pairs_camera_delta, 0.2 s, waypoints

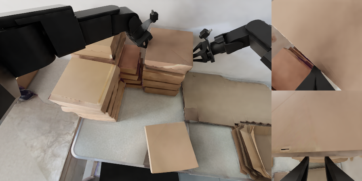R 268 -162 588, -73 22 65, 20 -84 50, 29. L 48 -212 574, 44 25 86, 54 69 -48, 0. Base. Camera 692, 0 -50 -86

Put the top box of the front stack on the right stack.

R: position x=-5 y=+1 z=+2 rotation rx=+0.3 ry=-0.5 rz=-0.4 grip=+1 | L: position x=+12 y=+9 z=+0 rotation rx=-0.1 ry=+1.6 rz=+0.7
